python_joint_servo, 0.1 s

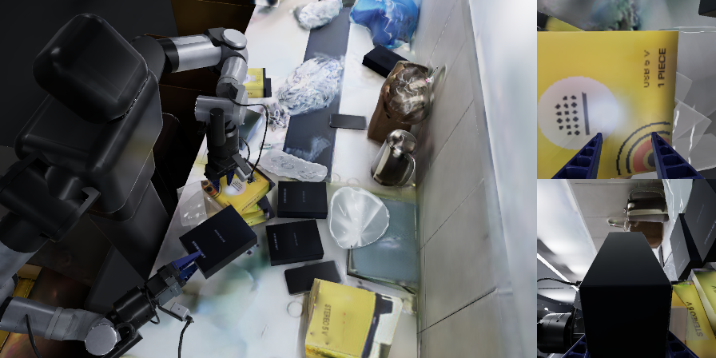R joints 32 -38 2 -111 -142 54 -120, 237 -155 221, 64 77 -2, -1 -1 -100, 50. L joints -52 59 -51 -138 72 85 37, 226 94 186, 2 -25 -97, -53 -82 21, 43. Camera 491 -474 1159, -11 54 -84, 98 21 0
right.servo_j([0.555, -0.671, 0.042, -1.942, -2.486, 0.947, -2.094])
right.gripper.move(0.050)
left.servo_j([-0.907, 1.032, -0.882, -2.403, 1.254, 1.489, 0.649])
left.gripper.move(0.043)

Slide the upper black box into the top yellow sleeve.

right.servo_j([0.645, -0.674, -0.014, -1.948, -2.487, 1.052, -2.120])
right.gripper.move(0.008)
left.gripper.move(0.042)
